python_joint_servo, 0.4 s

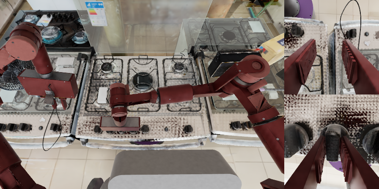R joints 25 111 -1 -76 93 82 97, 286 144 37, 6 12 -99, 1 -99 -12, 17. L joints -37 49 -12 -101 -126 125 108, 341 373 221, -30 15 -94, 5 99 14, 31. Camera 113 37 756, 46 0 -89, -1 -100 0
right.servo_j([0.432, 1.934, -0.014, -1.331, 1.631, 1.430, 1.690])
right.gripper.move(0.017)
left.servo_j([-0.642, 0.864, -0.206, -1.765, -2.196, 2.179, 1.883])
left.gripper.move(0.031)

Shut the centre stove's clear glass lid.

right.servo_j([0.458, 1.917, 0.032, -1.342, 1.644, 1.473, 1.743])
right.gripper.move(0.031)
left.servo_j([-0.702, 0.845, -0.127, -1.781, -2.214, 2.136, 1.925])
